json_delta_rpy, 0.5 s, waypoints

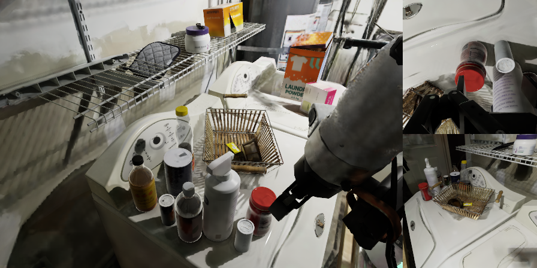R 301 247 211, 21 -21 -95, 39 91 -11, 68. Camera 296 587 593, 42 -69 -59, -85 -53 0

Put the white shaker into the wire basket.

{"arm": {"position": {"x": 23.2, "y": 33.1, "z": -58.5}, "rotation": {"roll": -0.9, "pitch": -14.5, "yaw": -12.4}}}
